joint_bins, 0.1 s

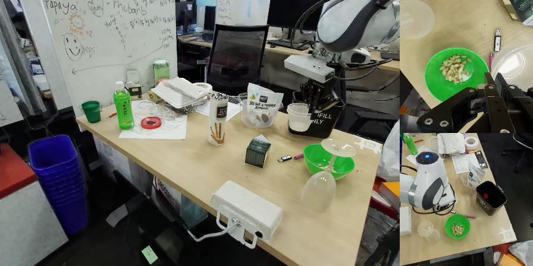R joints 16 14 -30 -131 7 142 88, 513 -144 213, -1 -5 -100, 96 -29 1, 8. Camera 258 521 527, 65 -55 -53, -63 -77 2

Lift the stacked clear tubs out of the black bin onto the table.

129 127 132 125 126 131 141 0
